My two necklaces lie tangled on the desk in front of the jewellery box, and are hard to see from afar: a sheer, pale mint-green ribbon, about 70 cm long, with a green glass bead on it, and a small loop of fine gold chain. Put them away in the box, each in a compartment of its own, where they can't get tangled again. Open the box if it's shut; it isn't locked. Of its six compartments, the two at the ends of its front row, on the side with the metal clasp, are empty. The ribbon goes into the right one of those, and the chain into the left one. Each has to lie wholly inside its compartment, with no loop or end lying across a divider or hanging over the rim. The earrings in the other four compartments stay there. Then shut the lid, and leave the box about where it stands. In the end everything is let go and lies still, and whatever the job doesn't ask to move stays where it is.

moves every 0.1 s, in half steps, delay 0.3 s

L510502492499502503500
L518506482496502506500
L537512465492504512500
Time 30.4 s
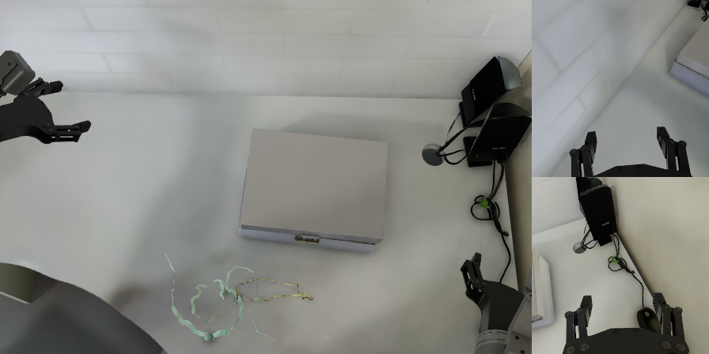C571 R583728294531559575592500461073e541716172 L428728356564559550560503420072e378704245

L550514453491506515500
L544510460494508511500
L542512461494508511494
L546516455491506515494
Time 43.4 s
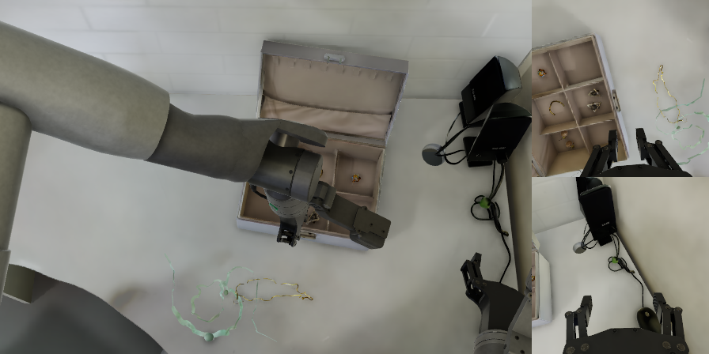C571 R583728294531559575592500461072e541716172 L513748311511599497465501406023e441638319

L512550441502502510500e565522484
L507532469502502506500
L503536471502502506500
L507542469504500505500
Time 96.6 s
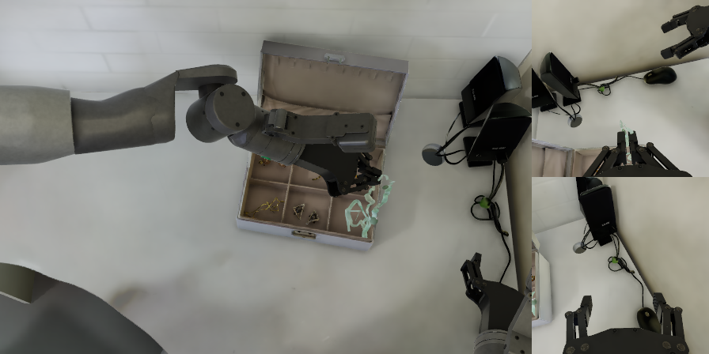C571 R583728294531559575592500461072e541716172 L541723324583554486482501402004e410667318

L504536494e514524496
L501534493499500507500e511522495
L501534493497500508500
L501534493498500510500
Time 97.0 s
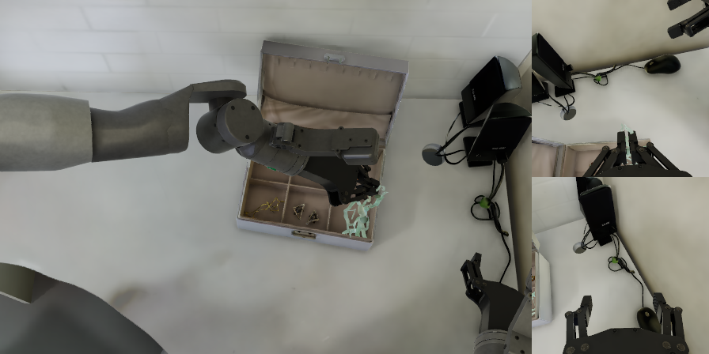C571 R583728294531559575592500461072e541716172 L542734324581557485482500402004e414670318

L500524496498500505500
L501520493498500505500
L500520494499502507500
L501518493498502505500
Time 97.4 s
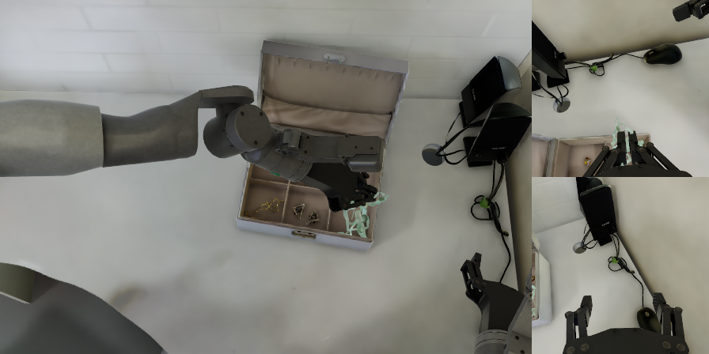C571 R583728294531559575592500461072e541716172 L542740323578561485483498402004e416673318

L501514497500500504500
L500514496
L500510496499500503500
L500510496499500503500
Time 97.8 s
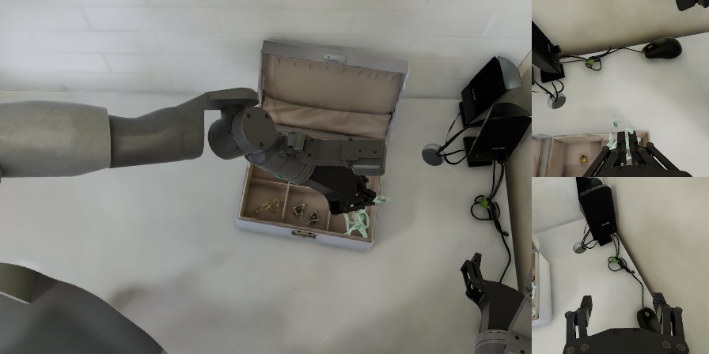C571 R583728294531559575592500461072e541716172 L542743323575564484482496402004e418674318

L500512496498500505500
L500514494
L500508496
L501504497
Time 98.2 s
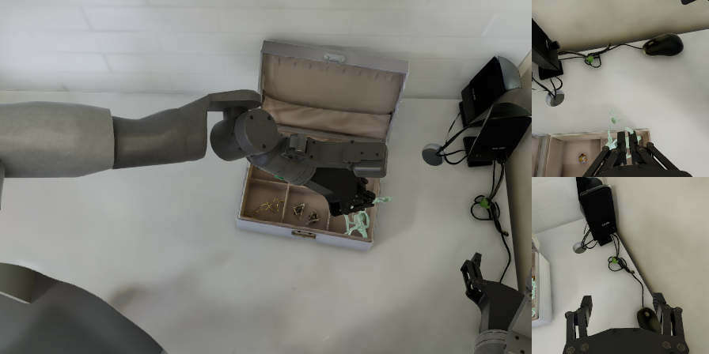C571 R583728294531559575592500461072e541716172 L542745322574565484482496402004e419674318

L501502497
L500502496
L500502496
L500502496
L500500496
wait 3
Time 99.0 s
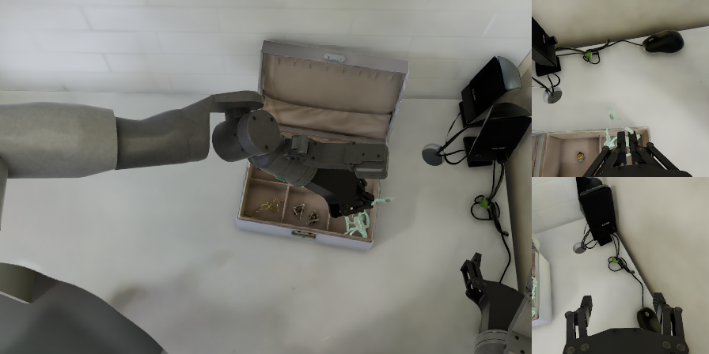C571 R583728294531559575592500461072e541716172 L542747322573566484483495402004e420674318

hold
L494504496498498501500
L490506491494498500500
L476514484488496498500
L466516482483494496500
L469524483484492498500
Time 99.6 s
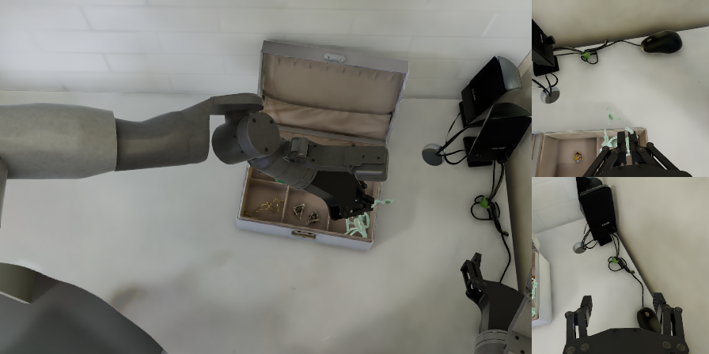C571 R583728294531559575592500461072e541716172 L541747321573566483483494402004e419675317

L479526487487492501500
L504528498493494503500
L520532511497496503500
L526534515500498506500
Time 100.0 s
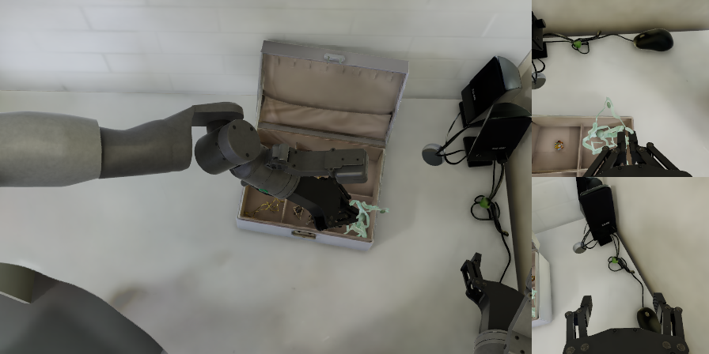C571 R583728294531559575592500461072e541716172 L536751317574564479487484402004e415677316

L524536516502500510500
L507532517508504514500
L491526519512508519500e525498503
L475522519516512524500e519492505
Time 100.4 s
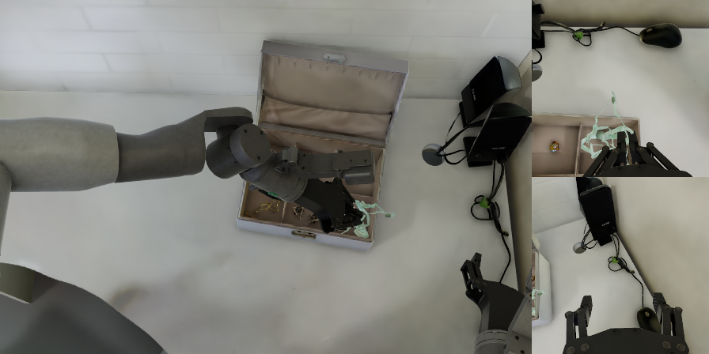C571 R583728294531559575592500461072e541716172 L539758318572566480490481402004e420680315

L476516516516512522500
L483508511511508515500
L484508509509508511500
L484508509509508511500
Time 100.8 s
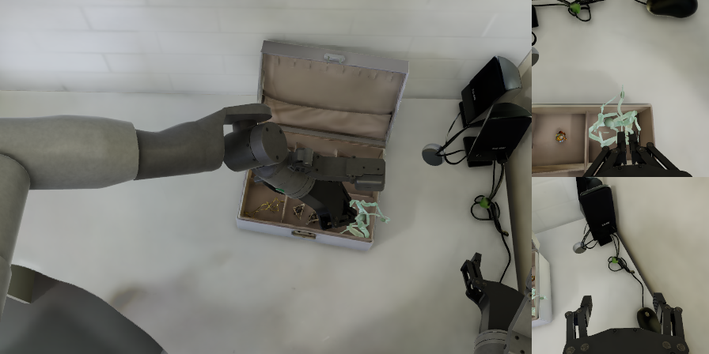C571 R583728294531559575592500461072e541716172 L536764321561578482486488402004e425679316

L486506508507506512500
L489504509506504508500
L490504508505504507500
L493504505504502505500
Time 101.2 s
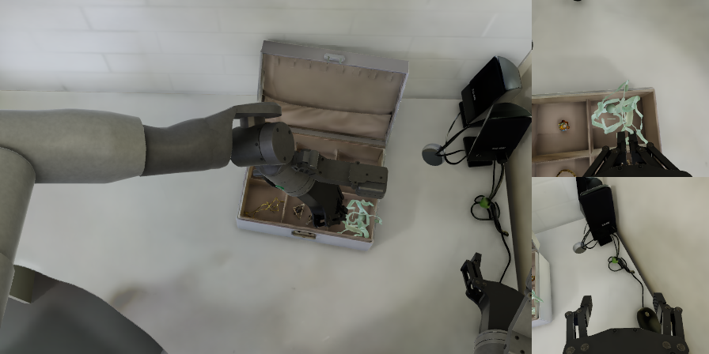C571 R583728294531559575592500461072e541716172 L533766323552584484481493402004e428677317

L495502504504504505500
L492504506505504507500
L492504508505504507500
L494502507504502505500
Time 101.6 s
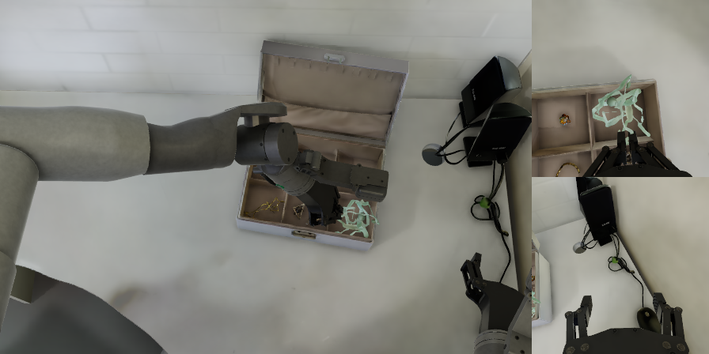C571 R583728294531559575592500461072e541716172 L531767323548587485479495402004e429676317

L498500505
L500498504
hold
L500498504
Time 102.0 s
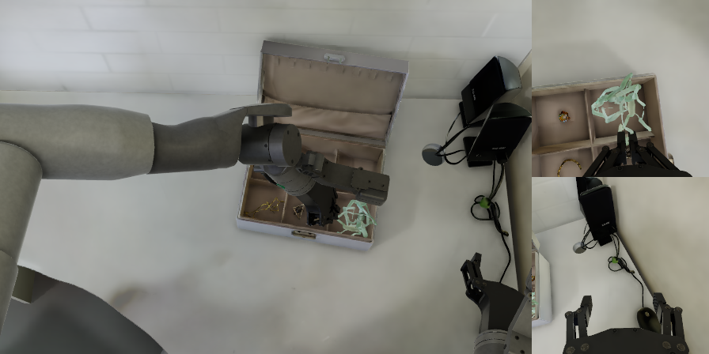C571 R583728294531559575592500461072e541716172 L530768324544589486477496403004e430675318

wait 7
L496500502503504501500
L493500503504508505500
L488500507508516510500
L485502511511520511500
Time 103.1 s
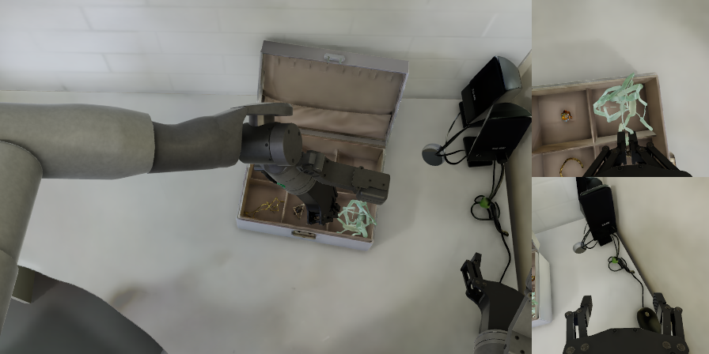C571 R583728294531559575592500461072e541716172 L530768324544589487477497403004e431674318

L488502512509512507500
L489502511507510506500
L489502509508512508500
L489502509508512508500
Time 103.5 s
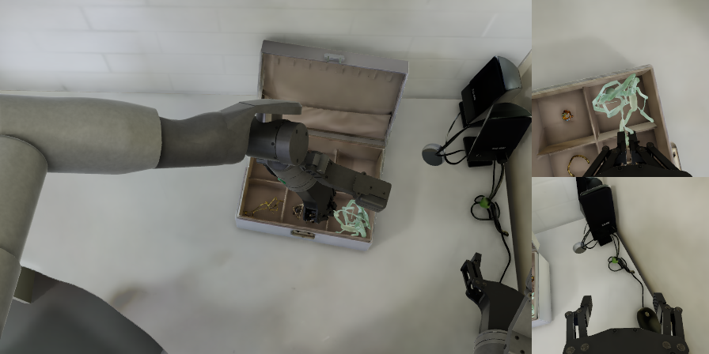C571 R583728294531559575592500461072e541716172 L528768325538592487466501406004e433671319

L490502506507510506500
L492500506507510506500
L494498502505510507500
L500498500503506503500
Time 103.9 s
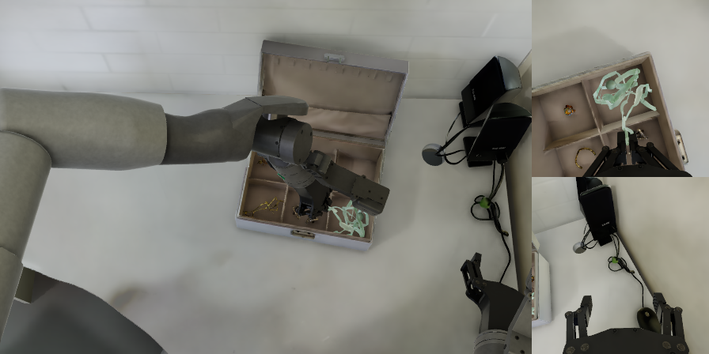C571 R583728294531559575592500461072e541716172 L525768327532594489459504409004e435669319

hold
hold
hold
hold
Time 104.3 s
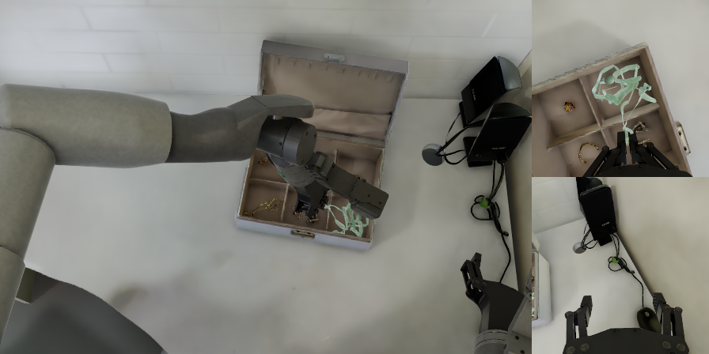C571 R583728294531559575592500461072e541716172 L524768328528595491455505411004e437667319

L509498496498500501500
L516498496497498503500
L532498493499494509500
L540500492498490512500
L535498490498496505500
L528506488500494504500
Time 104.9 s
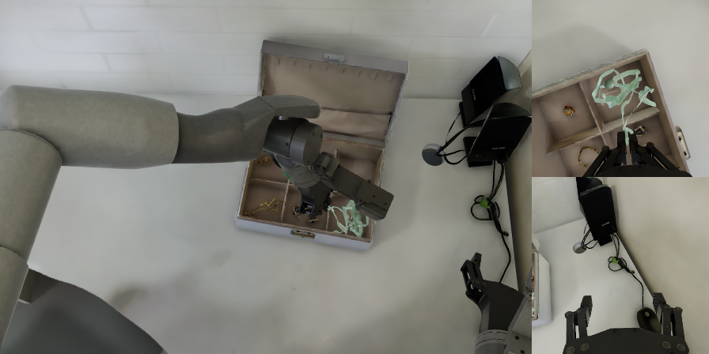C571 R583728294531559575592500461072e541716172 L526768328526596491456503410004e440667319

L524514490499490507500
L526516485498492505500
L517520484497494503500
L511522485496494502500
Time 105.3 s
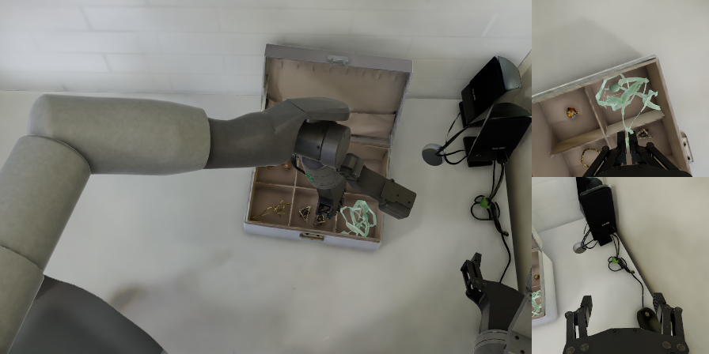C571 R583728294531559575592500461072e541716172 L531768328520598492461501408004e448668316

L509522485496496502500
L507520486497498503500
L507522486
L505524487498498501500
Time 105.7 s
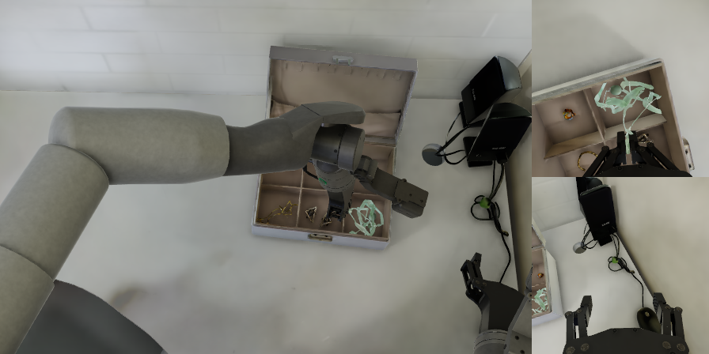C571 R583728294531559575592500461072e541716172 L534770327518598493466499406005e453670314

L503528486496498502500
L500500500500500500500
L500500500500500500500
L497502497
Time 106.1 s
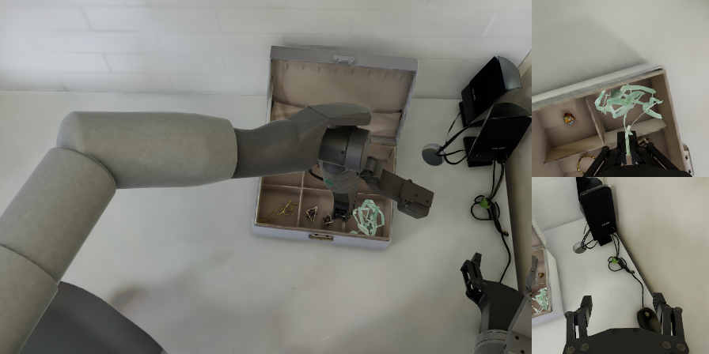C571 R583728294531559575592500461072e541716172 L536771327518598492468499405004e455670313

L496500495
Le498498501
hold
hold
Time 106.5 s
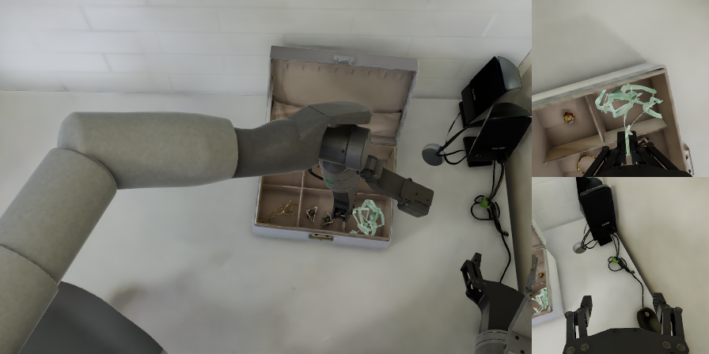C571 R583728294531559575592500461072e541716172 L535770327517598492468498405004e456670313

hold
L503492501
L504484500502500499500
L516482496
L525484492503498501500
L521490493
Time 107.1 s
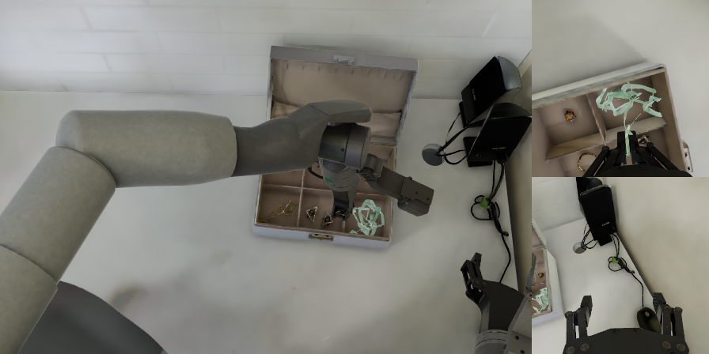C571 R583728294531559575592500461072e541716172 L535770327518598492468498405004e455670313

L517498495
L516504498
L517506493
L512508493
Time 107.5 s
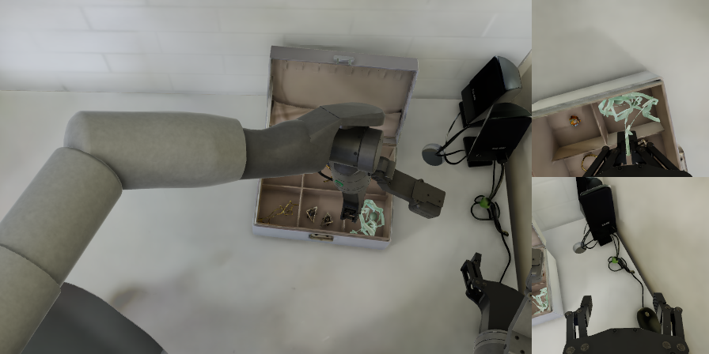C571 R583728294531559575592500461072e541716172 L539767326517598494469500405004e458669312

L507508495
L505508496498502501500
L505510496
L505512496498500501500
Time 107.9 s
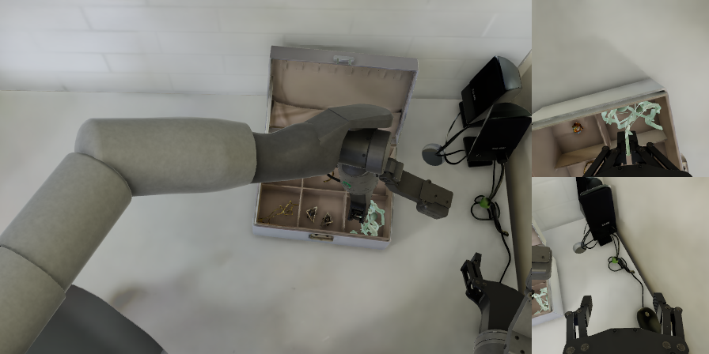C571 R583728294531559575592500461072e541716172 L542768326517598494469500405004e461669311

L505512496
L501508497
L501504497
hold
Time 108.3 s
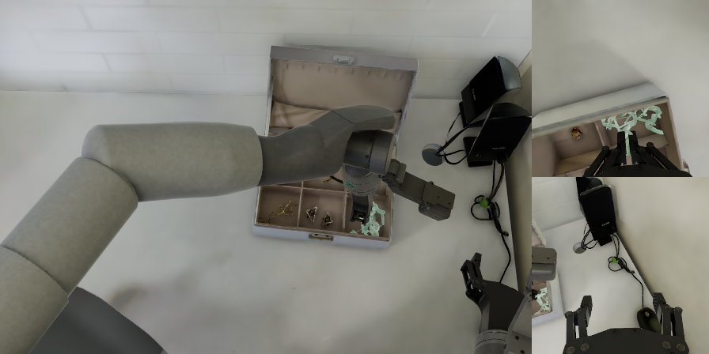C571 R583728294531559575592500461072e541716172 L543769326517598493468499405004e463670309

hold
L498502496
L498502496
hold
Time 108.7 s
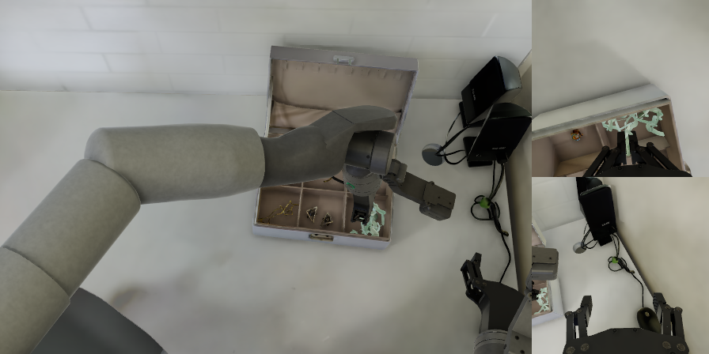C571 R583728294531559575592500461072e541716172 L543770326517598493469499405004e463670309

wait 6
L500504500
L500508500
L502512499
L502512499
L500512500
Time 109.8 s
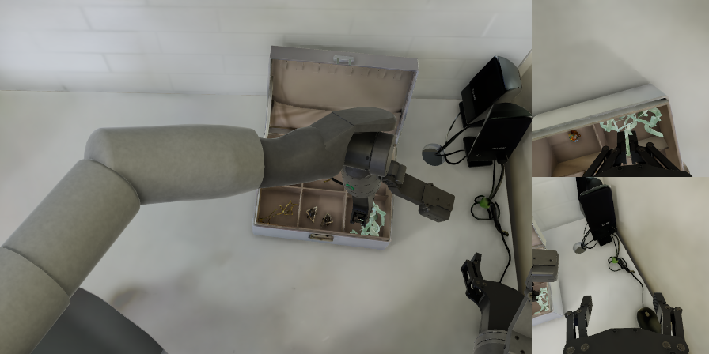C571 R583728294531559575592500461072e541716172 L543770325517598493468499405004e463671309

L500512500
L502512499
L502512499
L500506500
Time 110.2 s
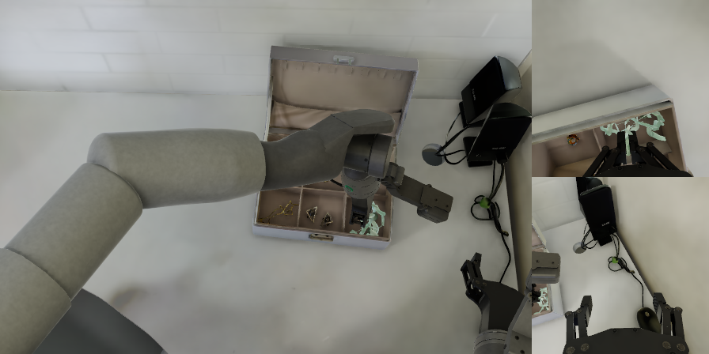C571 R583728294531559575592500461072e541716172 L543773325517598493469499405004e464672308

hold
hold
hold
hold
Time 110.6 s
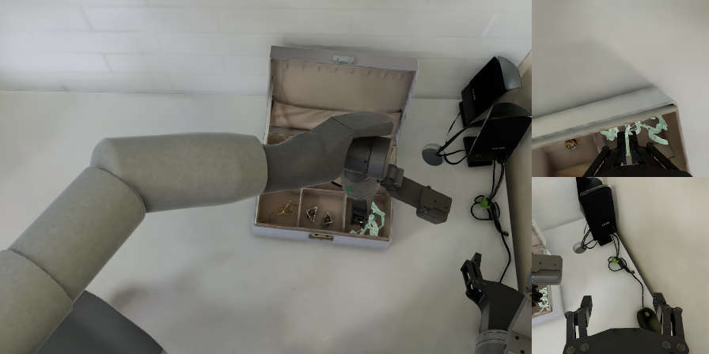C571 R583728294531559575592500461072e541716172 L543774325517598493469499405004e465673307

hold
L502500499498500501514
L502500499498500501508
hold
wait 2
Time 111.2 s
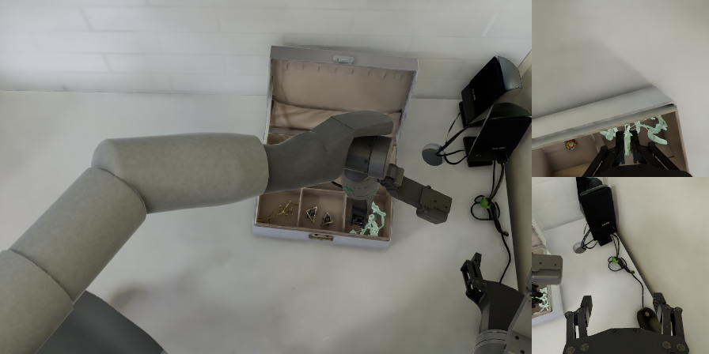C571 R583728294531559575592500461072e541716172 L543774325517598492468498405011e465673307

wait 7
L500494500
L499490498
L498476501
L499464503
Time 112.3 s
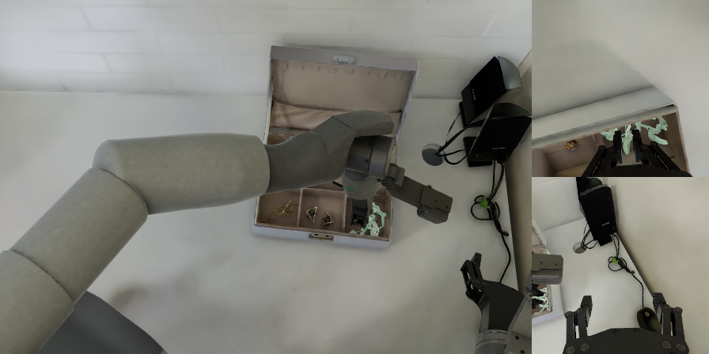C571 R583728294531559575592500461072e541716172 L543774325516598492468498405013e465673307

L500450504
L496442502501496497500
L492432501500492496500
L487426499500490494500
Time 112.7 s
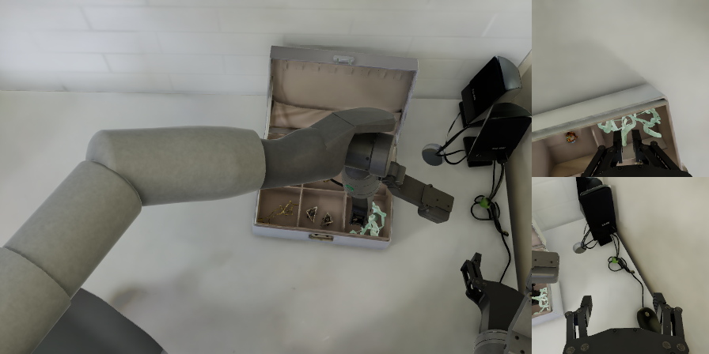C571 R583728294531559575592500461072e541716172 L542770325516598492468497405013e463670309

L475420502499486492500e430484534
L465420499501484491500e418490532
L459426500501484491500
L454430498499486492500
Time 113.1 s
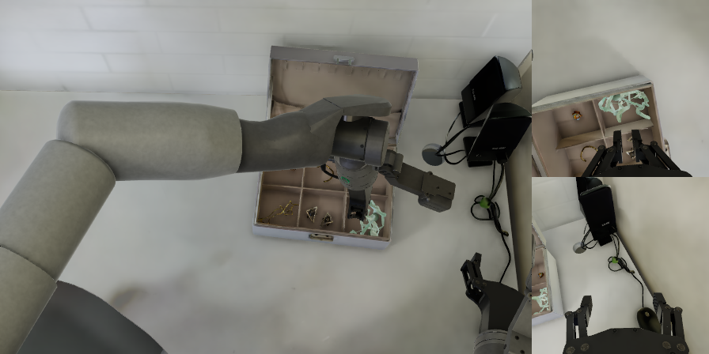C571 R583728294531559575592500461072e541716172 L539757324519598493474498403013e454665315

L464448502500490494500
L477466501500494496500
L490484498e484486504
L496494500e495484504
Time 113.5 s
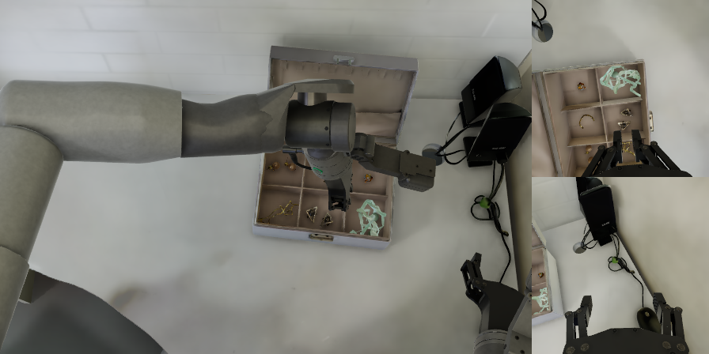C571 R583728294531559575592500461072e541716172 L531743325524597496485500401013e439664320

L498496505
L499498503
hold
hold
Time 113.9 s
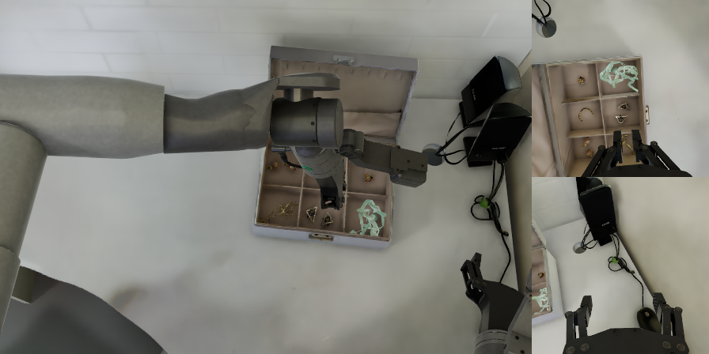C571 R583728294531559575592500461072e541716172 L529740324526597496487499401013e435662320

L505488517505498502514
L510478535511498506514
L515470552516498508523
L517466560517498510516e546438496
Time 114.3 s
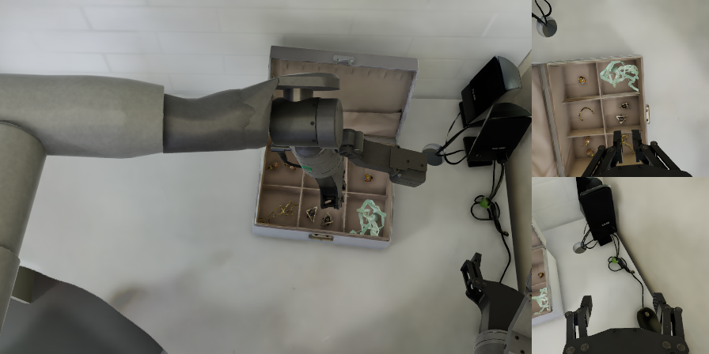C571 R583728294531559575592500461072e541716172 L528740325525597497487500401015e436661320

L516462565520498511510e551432492
L510472546516498506500
L511474543513498505511
L513472553515498511511e547452483
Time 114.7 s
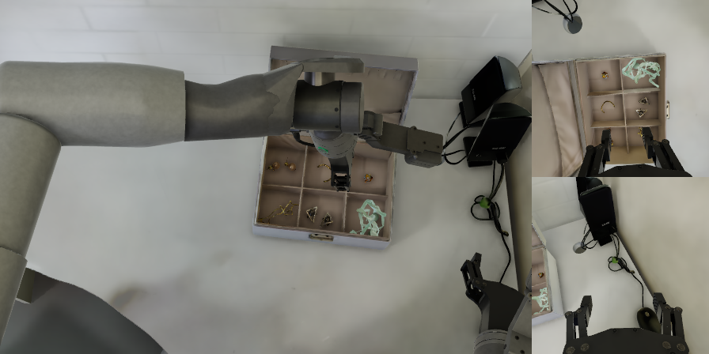C571 R583728294531559575592500461072e541716172 L531735335519598507488509401039e443654320

L519460566520498511507e559444475
L512470549516498506500
L510478550510498504500
L514482559509498505500
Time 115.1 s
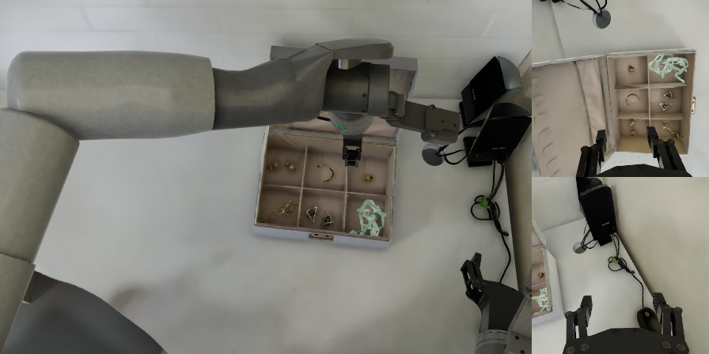C571 R583728294531559575592500461072e541716172 L534729344514598517488519402050e451646317

L515474572510498504500
L513480573508498503500
L512488575
L511494567
